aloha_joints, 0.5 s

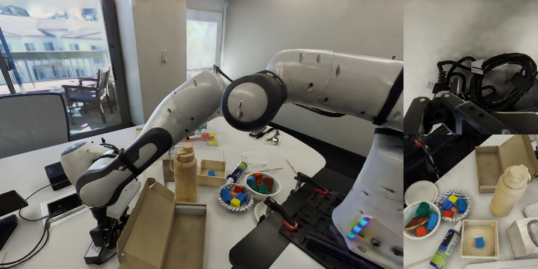R joints 29 84 21 -50 -26 118 10, 521 457 20, -17 -13 -98, -62 78 0, 87. Camera 22 541 631, 67 -59 -46, -65 -76 2
[0.514, 1.471, 0.372, -0.871, -0.450, 2.059, 0.178, 0.99]

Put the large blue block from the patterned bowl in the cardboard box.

[0.423, 1.111, 0.420, -1.236, -0.431, 2.030, 0.229, 1.00]
